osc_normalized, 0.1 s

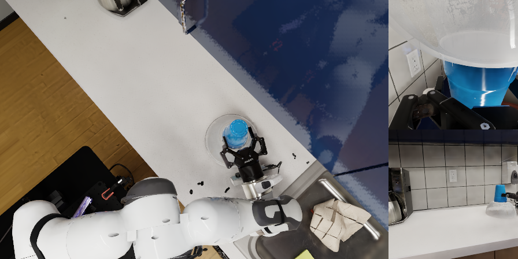R 613 -87 143, 38 91 17, -92 38 0, 87. Camera 356 -176 1174, 15 18 -97, 74 -68 -1

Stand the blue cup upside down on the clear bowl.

[-0.027, -0.068, 0.007, 0.000, 0.000, 0.000, -0.99]
